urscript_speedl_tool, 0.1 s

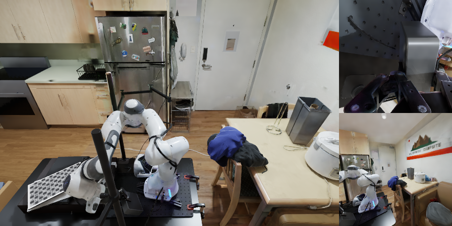R -237 923 523, 64 75 17, 67 -66 34, 39. Camera 1017, 0 54 84, 100 0 0

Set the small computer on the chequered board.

speedl(in_tool([0.002, 0.020, -0.028, -0.01, 0.00, -0.03]), a=5)
rq_move(255)
